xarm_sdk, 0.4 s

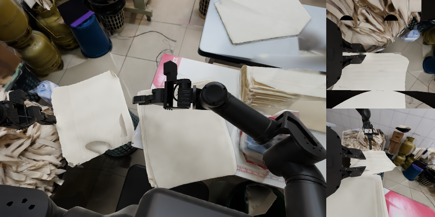R 396 229 110, -3 77 -64, 33 -60 -73, 29. L 232 669 -48, 9 5 -100, 60 -80 1, 9. Camera 153 48 751, 35 9 -93, 26 -97 0
right.set_servo_cartesian([396.2, 228.6, 110.4, -131.2, -13.8, 14.1])
right.set_gripper_position(226)
left.set_servo_cartesian([231.6, 668.9, -48.4, 179.2, -5.7, 37.2])
left.set_gripper_position(70)

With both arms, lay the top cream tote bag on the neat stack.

right.set_servo_cartesian([397.8, 213.6, 127.9, -133.9, -14.5, 13.8])
right.set_gripper_position(233)
left.set_servo_cartesian([231.2, 680.6, -69.0, 179.9, -5.8, 38.2])
left.set_gripper_position(0)
